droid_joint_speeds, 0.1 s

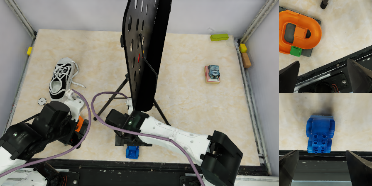R joints 63 102 77 -60 11 61, 152 -13 79, 20 1 -98, 2 -100 0, 82. L joints -32 51 53 -62 -4 -6, 169 209 160, 46 -21 -86, -42 -91 0, 83. Camera -7 -29 884, 42 0 -91, 3 -100 1

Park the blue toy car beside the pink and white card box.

[-0.05, 0.10, 0.05, 0.03, -0.07, -0.03, 0.00, 0.00, 0.00, 0.00, 0.01, 0.00, 0.00, 0.00]
